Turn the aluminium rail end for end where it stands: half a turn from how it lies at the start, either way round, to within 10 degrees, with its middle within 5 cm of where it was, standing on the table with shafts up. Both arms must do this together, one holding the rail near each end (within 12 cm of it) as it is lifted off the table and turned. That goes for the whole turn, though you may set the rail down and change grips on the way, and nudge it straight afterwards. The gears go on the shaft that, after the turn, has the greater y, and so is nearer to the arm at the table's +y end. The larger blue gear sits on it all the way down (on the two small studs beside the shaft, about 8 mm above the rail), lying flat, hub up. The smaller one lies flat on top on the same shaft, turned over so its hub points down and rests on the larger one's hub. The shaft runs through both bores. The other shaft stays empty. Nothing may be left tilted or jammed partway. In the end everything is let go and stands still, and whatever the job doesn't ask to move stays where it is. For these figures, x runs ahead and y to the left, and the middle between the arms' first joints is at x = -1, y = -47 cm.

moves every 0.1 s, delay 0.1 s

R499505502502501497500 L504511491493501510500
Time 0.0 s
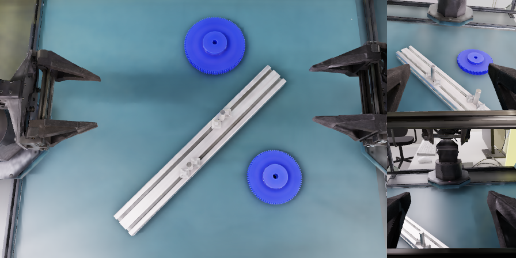C576 R539615291400496502502502600074 L457624291599517501503492400074

R497508504505501493500 L508522482485501520500
R492530513516502476500 L510521479484501521500
R487546522526503462500 L509516482489501518500
R487541523525501463500 L511520480488499523500
R490528518518499471500 L513525474483497530500
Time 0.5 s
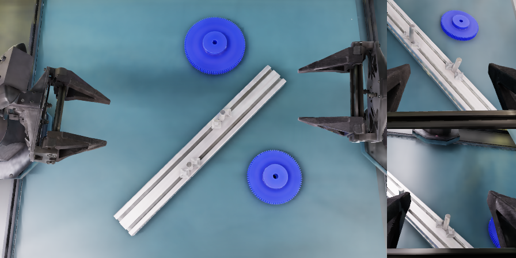C576 R537629295404528507502481598074 L459634284590543495506475403074

R491521514512497476500 L514531468483494536500
R491520513508497476500 L514532467484492539500
R490524514508495472500 L514532467488489538500
R490527515510493468500 L514530468492488537500
R489530517509490464500 L514530469496486535500
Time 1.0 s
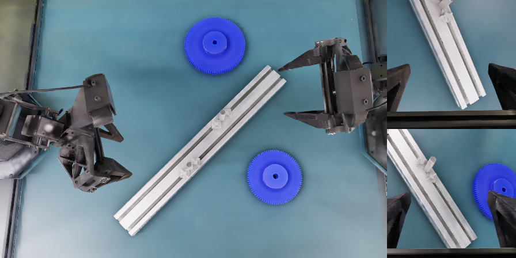C576 R534643301426566511481464592074 L463650271554584489536466413074

R489532518508488462500 L514528470499485533500
R489530519504486463500 L514527470503485530500
R490529518502485464500 L513526471505485528500
R490527518499485466500 L510517478504489520500
R490527516497485467500 L508508486503493512500
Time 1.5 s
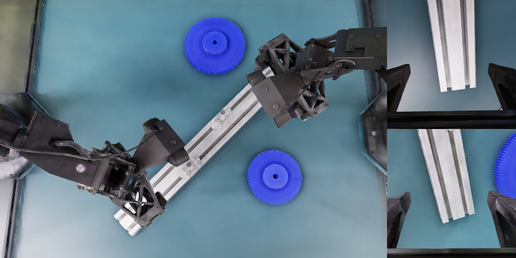C576 R531661308474596505444480581074 L468665258508600499565494424074

R491517513497489477500 L506499493501496504500
R494508509497493486500 L504494497
R495498505499497495500 L504492498
R496493503 L503491499
R496490502 L503491499
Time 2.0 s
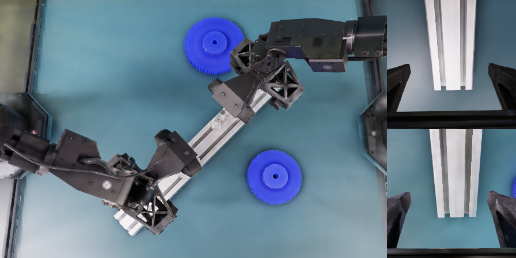C576 R529670312503600499432503573074 L469668256499600501568502427074

R496490502 L502492499
R496491502 L502493499
R497491501 L501494499
R497492501 L501495500
R498493502 L501497501
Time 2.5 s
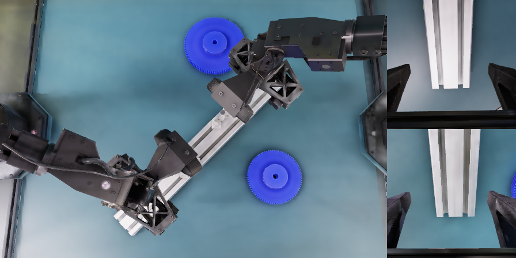C576 R528669312503600499432503573074 L470667255500600501569501428074

R498494501 L501498501
R499495501
R499498501
hold
hold
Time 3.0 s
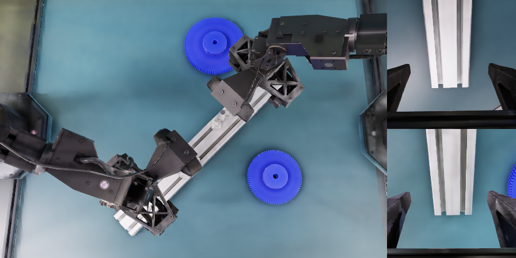C576 R528668312502600500432501573074 L470666255501600501569500428074

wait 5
R500505500 L499505500
R500511500 L497511499
R501523500 L495524500501499501500
R504535499499499498500 L491536500
R506543499499499496500 L489543500501499503500
R507543498499500496500 L490545500501500503500
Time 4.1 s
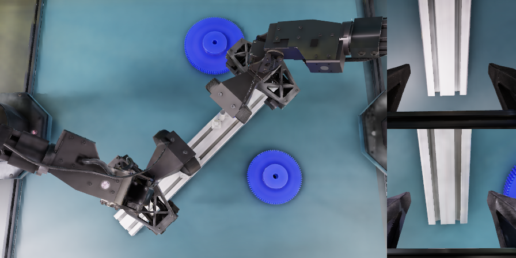C576 R526673313499600500431499572074 L470671255503600500570498429074

R507536498499500497500 L492538500501500503500
R507529498499500497500 L492531500501500503500
R506523498499500497500 L493525500501500503500
R507522498499500497500 L492523499501501504500
R507522498499500497500 L493523499501501504500
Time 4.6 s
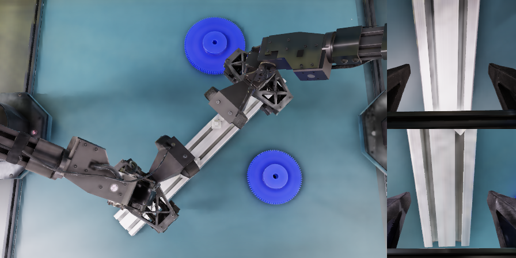C576 R526683313499600500431499572074 L470681255504600500570498429074

R507522498499500497500 L493525500501501504500
R508521497498500496500 L492523500501500503500
R507518498498501496500 L493520501501500503500
R507514498499501497500 L493515501501501503500
R507511498 L492513501501500504500
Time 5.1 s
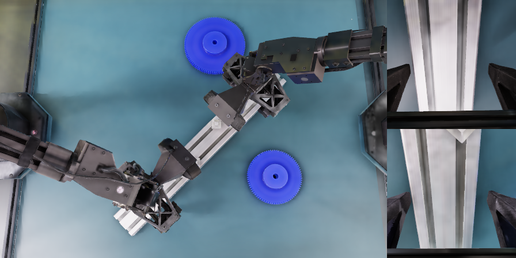C576 R526687313500600500431500572074 L471686255504600500570498429074

R507509498 L491512501501501504500
R508510498499500497500 L491511501501500504500
R508509498499500497500 L492510501501500503500
R508509497499500497500 L492510501501500503500
R507507498499501497500 L493508500
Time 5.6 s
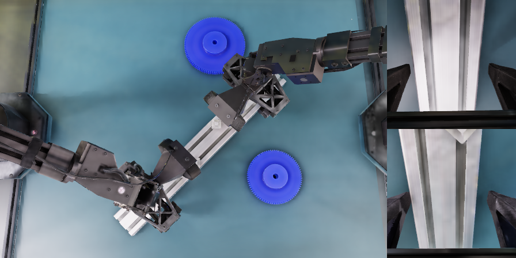C576 R526688313500600500431500572074 L470688255502600501570499429074

R504504499 L496505500
R502502499 L498502500
L499502500
hold
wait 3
R500500499500499500471 L500499499500500500472
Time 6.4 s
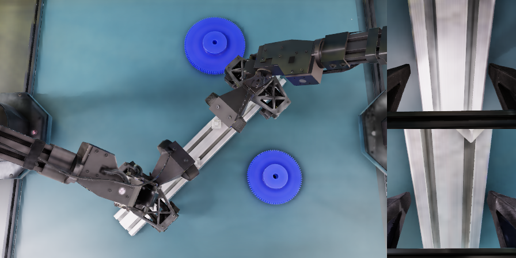C576 R528690313502600499431502572074 L469689255501600501570501429074

R500500500500500500471 L500500500500500500472
R500500500500500500482 L499500500500500500483
R500500500500500500485 L499500500500500500486
R501500499500499500485 L499500500500501500486
R500500500500499500485 L499500501500500500486
R500492500 L499491501
R500483500 L499483501
R496472502500497500490 L502472497500497500490
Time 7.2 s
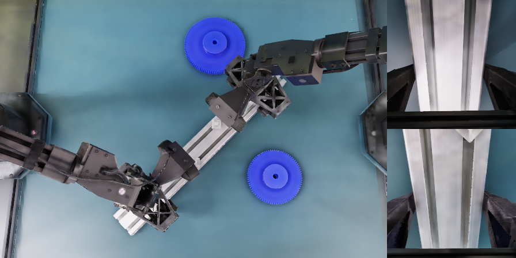C576 R528689313502600499431502573060 L469689255501600501570500428060

R492462505500493500490 L506463493500493500490
R478467514501482501490 L519467483500483499490
R468476519501473501490 L528476475500474499490
R459486520500468501490 L536486473500469499490
R455492518500466501490 L540492475499467499490
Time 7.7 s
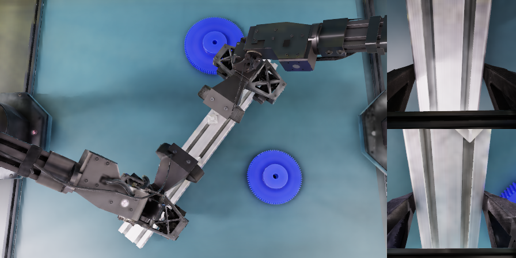C576 R521680317503600499419503558060 L474680249500600502583501444060

R451493514501465502490 L544495480499466499490
R447494510501463502490 L547495483499464499490
R444492503501462502490 L549494488499463499490
R443491498500462502490 L550492491499463499490
R447490493501464502490 L548492498499465499490
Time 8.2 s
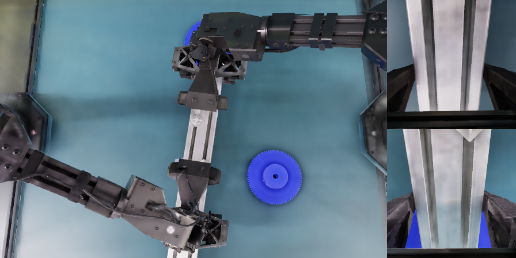C576 R500681322503600499401503512060 L492680240499600502600502491060

R450490490501465502490 L546491503499466498490
R459490487501471502490 L537491505499472498490
R467490487501476502490 L530491507499477498490
R478495490501483502490 L521495506499485498490
R485500492500488502490 L514502506499489498490
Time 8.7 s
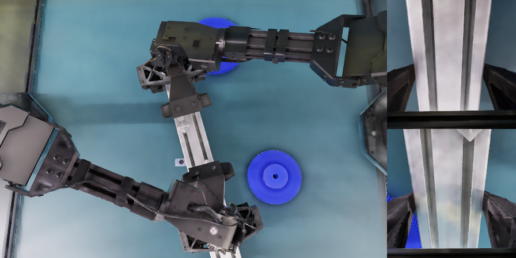C576 R484683320503600500404503474060 L507682240497600502596502528060

R491504494500492502490 L509506505499493498490
R494508495500494502490 L507509504499495498490
R494506495501495502490 L505508503499496498490
R495506496501495502490 L505508503499496498490
R495502495501495502490 L506503503499496498490
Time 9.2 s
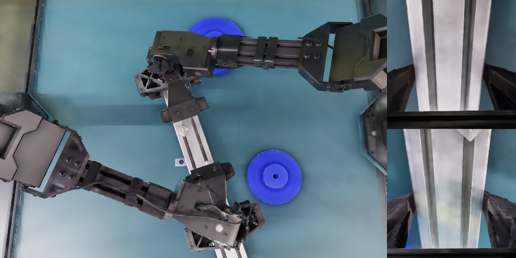C576 R482689319503600499405503469060 L508689240498600502594502533060

R496502496501495502490 L505502503499496499490
R496504496500495502490 L505502504499497498490
R496504495500495502490 L504504504499497499490
R496505496500495502490 L505503504499496499490
R496504496500495502490 L504503503499497499490
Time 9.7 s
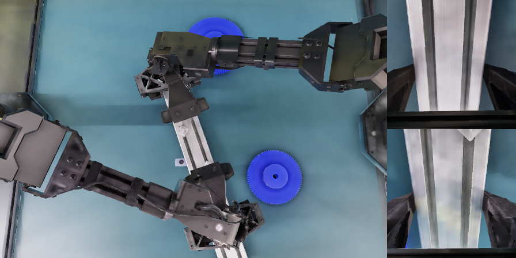C576 R482690319503600500405503469060 L508689240498600502594502533061

R496504496501495501490 L504503503500497499490
R496505496501495501490 L504504504500497499490
R496504496501496501490 L504503503499497499490
R496504495500495501490 L504503503500497499490
R496505495500495501490 L504503503500497499490
R496505496501495501490 L504503503499497499490
R496504495500495501490 L504503503499497499490
R496505496501495501490 L504503503500497499490
R496504496501495501490 L504504504500497499490
R496505495500495501490 L505502503499497498490
R496504495500495501490 L505502503499497499490
R496504495501495501490 L505503503500497499490
R496504496501495501490 L504503504500497499490
R498502497500498500490 L502502502500498500490
R500500499500500500490 L499500500500500500490
R501502499500499500514 L500501500500500500514
R500501499500499500514 L501500502500499500514
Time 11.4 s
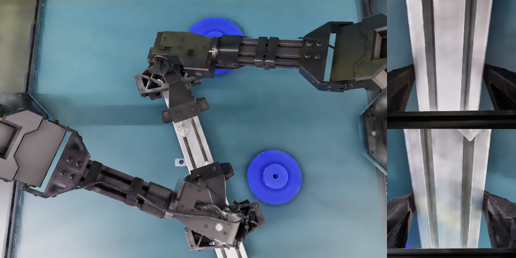C576 R482690319503600499405502469061 L508690240498600501594502533062

R500500499500499500511 L501499501500499500511
R498495500 L502496501
R497494499 L503495501
R497494499 L503495501
R497494499 L502495500
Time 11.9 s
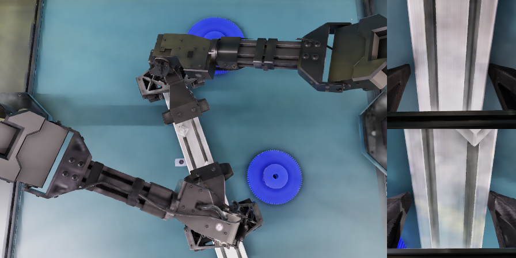C576 R483692319504600499405503469072 L508691241497600502594503533073

R496491498500498502500 L506490502499498498500
R493485496501496503500 L508486503499497497500
R494472496501497503500 L506472502499498497500
R494457498501499503500 L506458503499499497500
R502450501501505503500 L499450502499505497500
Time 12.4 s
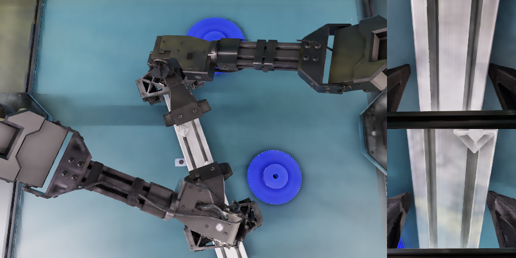C576 R483690317505600499406504466072 L508689241496600502594503535073

R510451503501512503500 L492449501499511496500
R526459503501523503500 L475457500499522497500
R540467502501530502500 L461466500499530498500
R551476499501538502500 L450475502499539498500
R557483496501544502500 L444482506498544498500
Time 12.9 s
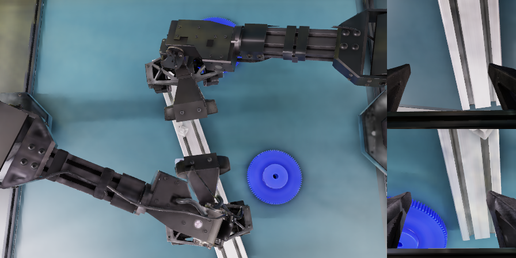C576 R492675316504600499400504493072 L498674242497600502600503507073

R558489487501548502500 L442488516498547498500
R557493479501549501500 L443493524499548499500
R551495471501547501500 L450495532499547499500
R545496463501544501500 L455497537499545499500
R539498455500545501500 L462498545499545499500
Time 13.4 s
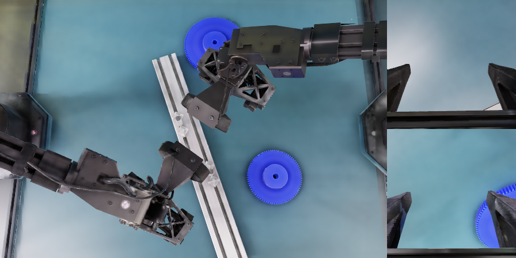C576 R517671309503600499423503564072 L473671251499600502577502436073

R535499450500547501500 L467498552499546499500
R527500446500548501500 L474499558500546499500
R522501443500548501500 L480500560500546499500
R513501441500547500500 L489501563500547499500
R506501439500547500500 L495501564500547500500
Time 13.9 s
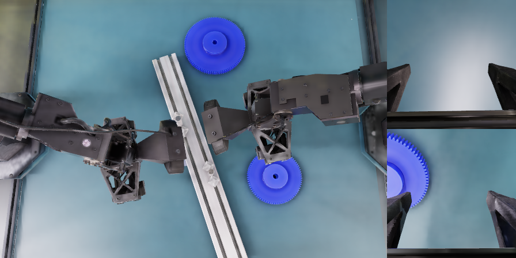C576 R529671286502600499490502599072 L460670274501600501510501401073

R495501439500548500500 L505501564500546500500
R487500438500548500500 L512501563500546500500
R476502442500546500500 L521502559500545500500
R470503446501544500500 L529503556500543500500
R462503452501543500500 L538502550500542501500
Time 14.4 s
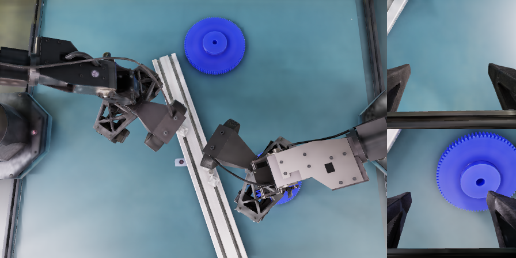C576 R526670260502600498562501579072 L464670301502600500438501422073

R456502456501543500500 L543503547500542501500
R462502468501533500500 L537503535499532500500
R472502479501522500500 L528502525499521500500
R484502491501511501500 L516502512499510500500
R491501497500504501500 L509502505499503500500
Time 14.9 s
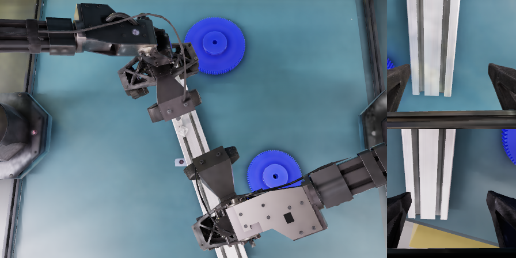C576 R513671244502600498592499538072 L478670317501600500407501462073

R494501500 L505502503
R495501501 L504502502
R495501502 L503503502
R495501501 L503503502
R496501501 L503502502
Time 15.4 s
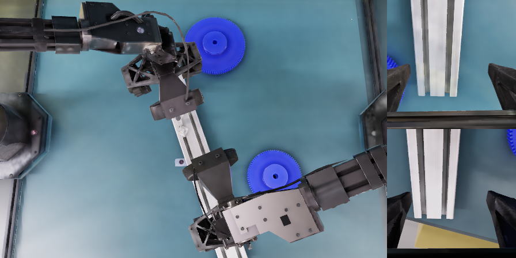C576 R512671243501600498593499536072 L479670317500600499407500464073

R498500500 L502501501
hold
hold
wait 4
R499501501 L500502500501501500500
R499504500501501500500 L500504500
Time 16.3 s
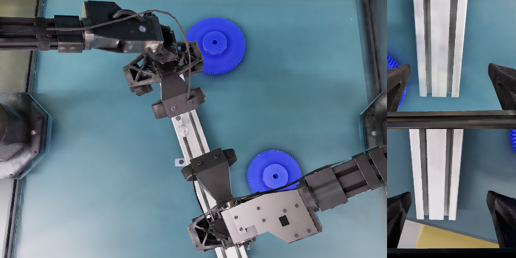C576 R511671243501600498593500536073 L480670318501600499407500464073

R497508500501503500500 L501509500500503500500
R496510499500503500500 L501514500500504500500
R495513500500504500500 L501519501500505500500
R495513499500504500500 L500523501500504501500
R496518500500503500500 L497526500500503501500
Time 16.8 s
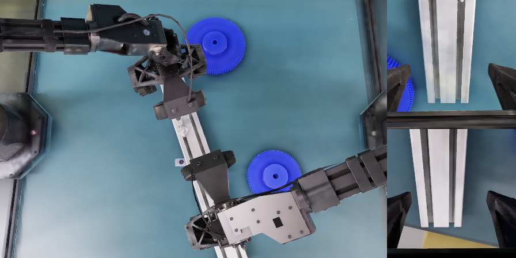C576 R510675243501600499595500532073 L482674318503600500405502468073

R496522501500503500500 L496526500
R498523501 L495524500
R501523502 L495520499
R503520503 L495516499
R504517504 L495515499
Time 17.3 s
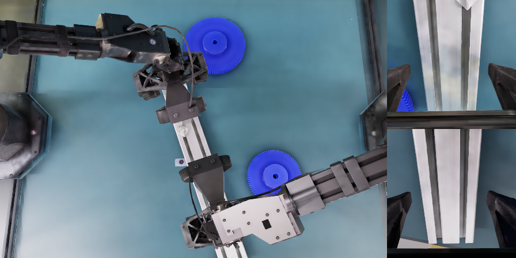C576 R508682243499600499596501529073 L483683319503600500405503470073

R504516503 L495516499
R504517503 L495517499
R503516502 L495515499
R503514503 L495512499
R504510502 L495508499
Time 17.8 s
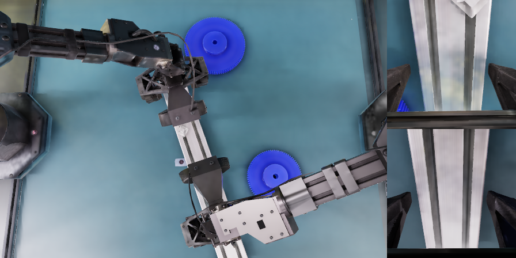C576 R507688243499600499596501529073 L483688319503600500405503470073

R504506502 L495505499
R504504502 L494504499
R504503503 L494503500
R504503503 L495503499
R505503502 L495502499
R504502502 L495502499
R502501501 L496502499
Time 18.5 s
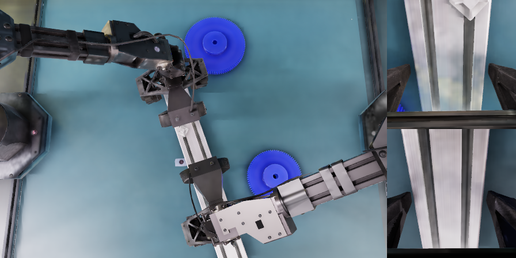C576 R508690243500600499596500529073 L483690319502600500405502470073

R501500501 L499501500
hold
hold
hold
hold
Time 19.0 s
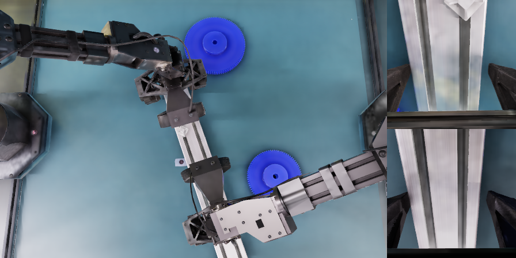C576 R508690243501600499596499529073 L482690318502600500404501470073

hold
R499499500500500500472 L500499500500500500472
R500499500500500500472 L500499500500500500472
R500499500500500500483 L501499500500500500483
R500499500500500500485 L500500500500500500486
R500499500500500500485 L499500500500500501486
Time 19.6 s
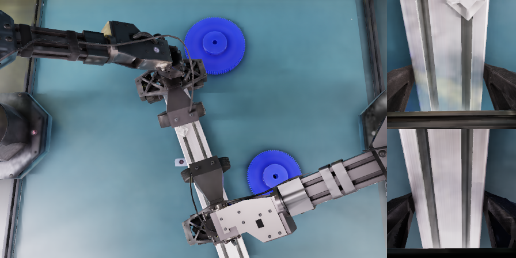C576 R508690243500600499596500529061 L482690319502600500404502470061

R500499500500500500485 L500499499500500500486
R500491500 L500490500
R500482500 L499483500
R505471501500497500490 L496471498500497500490
R507461502499494501490 L494462497500495499490
R520466509499485501490 L482468490500485499490
R532476515499476501490 L473477485501476499490
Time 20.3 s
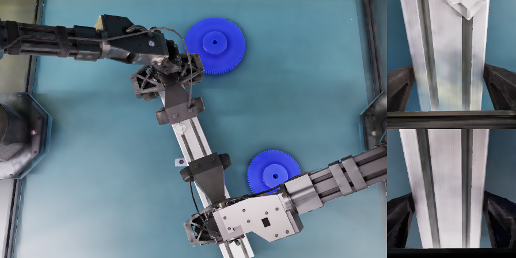C576 R510683245501600500594499535061 L480683318500600499407500464061

R538486522499469501490 L467487477501470499490
R539491527499467501490 L465492472501468498490
R536495531499468501490 L469494470501468498490
R532496532499469501490 L473495468500470498490
R528497535499468501490 L477497465500470498490
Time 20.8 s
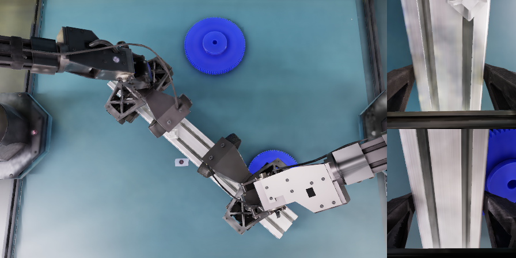C576 R526679257502600500567498574061 L465680308500600500434500425061

R526497538499467501490 L479496462501469498490
R522497542499467501490 L484496458501468498490
R518498543499467501490 L487497457501468498490
R513499543498468500490 L492498456501469498490
R508499544498468500490 L497498456501469498490
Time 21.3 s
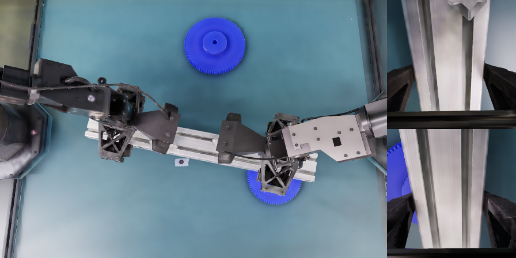C576 R536679277502600501519499598061 L457679289501600500482500402061

R502499545498468500490 L502499455501469499490
R500500544498467500490 L505500455501468500490
R494501543499467499490 L512501455501468500490
R489501543499467499490 L515503455501468501490
R484503540499468499490 L518503459500470502490
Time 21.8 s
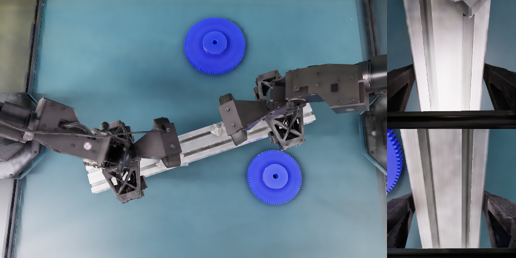C576 R535677298500600500467500595060 L460678270504600501534500406060

R481503537499470499490 L519503462500471502490
R482504529500476498490 L517504470500476502490
R483504522500480498490 L514504475500481502490
R489509514500487498490 L508508482500488502490
R494514508499492499490 L505513488500493501490
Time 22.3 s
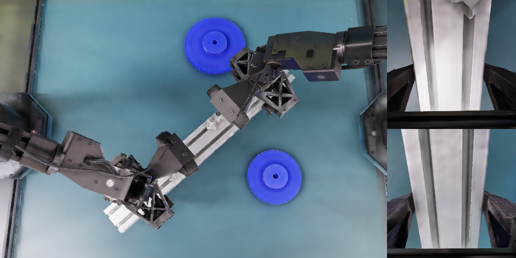C576 R528678311500600500435500576060 L469679257502600502567500426060

R497521504499496499490 L500519492
R498524502 L499521493
R500524501 L498522494
R501522501 L498520495
R502518500 L497516496
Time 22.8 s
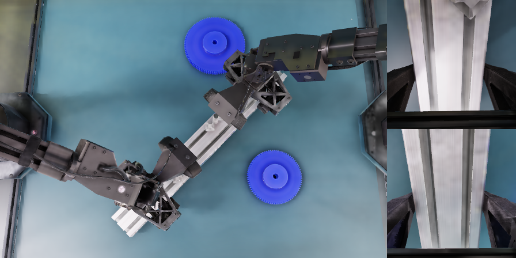C576 R526685313500600500430500572060 L470686256501600502571500429060

R501515500 L497513496
R501512500 L497510496
R502511500 L496509496
R502508500 L497506496
R502507500 L497505496
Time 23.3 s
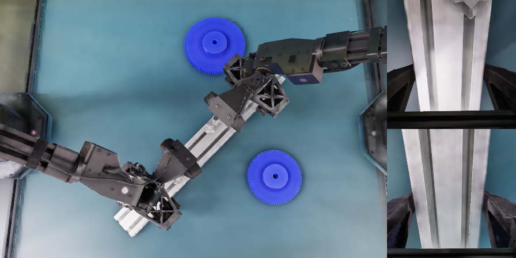C576 R526688313500600500430500572060 L470689256501600502571500429060

R501506500 L496505496
R501506500 L496505496
R501505500 L497505496
R501504500 L496505496
R501503501 L497504496
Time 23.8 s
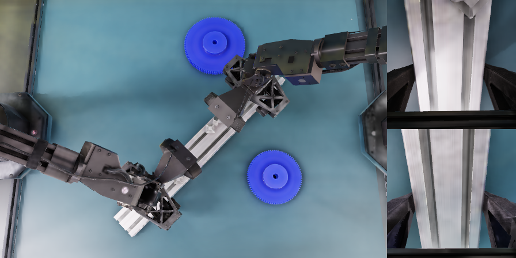C576 R526689313501600500431501572060 L470690256502600502571500429060

R501502501 L496505497
L496504496
L497504496
L496504496
L496504496
L496504496
L496504496
L496504496
L496504496
L496504496
L498503498
L499501500500501500490
R500500500501500500514 L499501500501501500514
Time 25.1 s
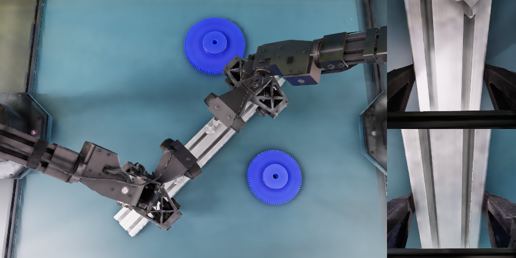C576 R527690313501600499431501572060 L470690256502600502571500429060

R500500500500500500514 L499501500501501500514
R500500500500500500511 L499501499500501500512
R498500496
R498500495
R499500496
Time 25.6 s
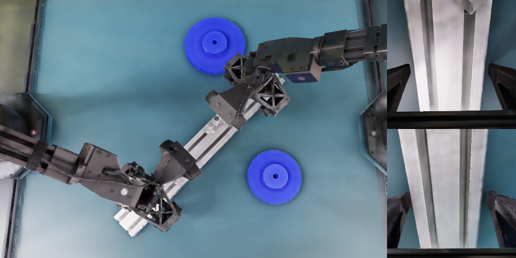C576 R527690314502600500431502572072 L470690255501600502571500429074

R497499496
R498495497 L499496500
R499490499 L498490497
R499476499 L498475498
R496464500 L500460498
R495454497501503503500 L508448508498500495500
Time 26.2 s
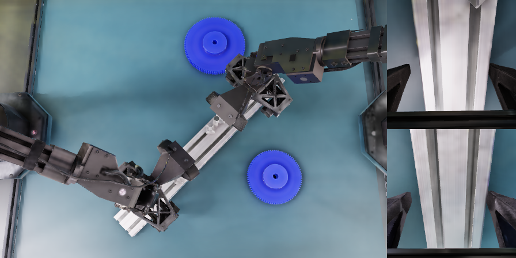C576 R528687313503600499430503572072 L468687256499600503570503429074

R496450493501505503500 L514443518497501492500
R500450479502509505500 L522446539497501489500
R502450468502513507500 L528448555497500486500
R508463448500517510500 L533459568498500485500
R515476434499520511500 L534470573500500485500
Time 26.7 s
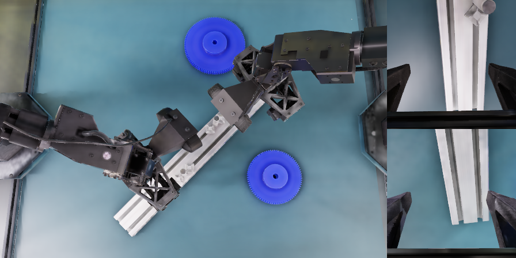C576 R529668305498600500442498581072 L473669268509600500567494426074

R517492426496520512500 L534480574502501485500
R517501425494519513500 L533485572504502486500
R514514438492516511500 L534487575506503485500
R512522448491513509500 L535488577508504485500
R507523467494509506500 L535492580510505486500
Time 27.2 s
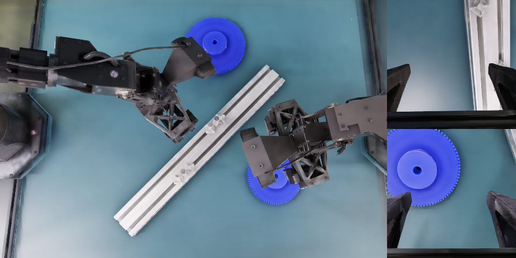C576 R536667275481598496470498595072 L486664299527596503560486422074

R504518480496505504500 L535493581512506486500
R501510492498502502500 L535497579514507487500
R500507498 L534501577515508488500
R500504500 L531509572516508489500
R500504500 L529515567515507490500
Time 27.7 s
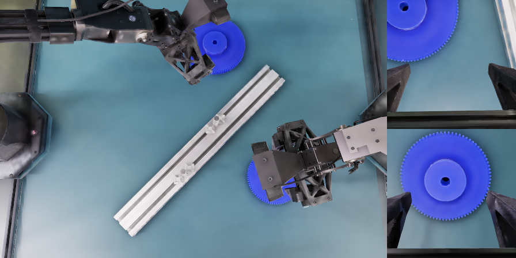C576 R538672268476597493476501597072 L499667332543589516548493412074

R499503500 L523513549512505492500
R499503500 L517507535508503494500
R499502499 L512498519505502495500
L509492511503500496500
L507491507502499496500
